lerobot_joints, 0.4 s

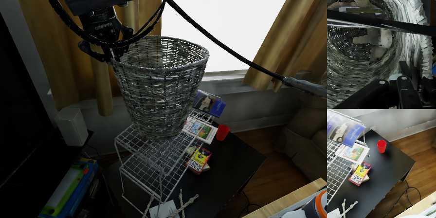R joints 89 22 -51 -82 6 89 24, 436 418 687, 0 -21 -98, -22 95 -21, 9. Camera 24 455 868, 73 -31 -61, -35 -94 5
{"j1.pos": 88.8, "j2.pos": 21.8, "j3.pos": -51.4, "j4.pos": -82.2, "j5.pos": 6.4, "j6.pos": 89.3, "j7.pos": 24.4, "grip.pos": 10}

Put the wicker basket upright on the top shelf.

{"j1.pos": 89.1, "j2.pos": 24.2, "j3.pos": -50.3, "j4.pos": -81.6, "j5.pos": 7.0, "j6.pos": 92.4, "j7.pos": 24.9, "grip.pos": 0}
